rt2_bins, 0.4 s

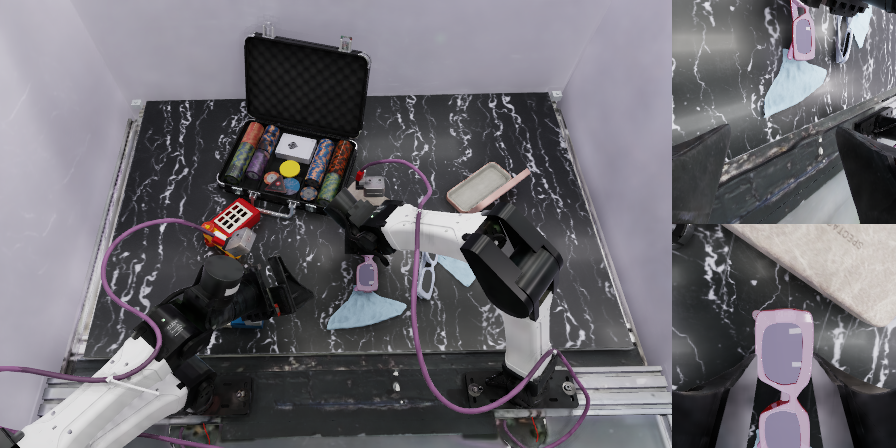R 313 -31 30, 56 -3 -83, -4 -100 2, 45. L 153 124 132, 58 -58 -57, -12 -75 65, 86. Camera -180 29 965, 50 1 -86, -2 -100 -2

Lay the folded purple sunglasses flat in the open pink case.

0 129 127 149 127 127 127 158 128 128 128 128 128 128 0
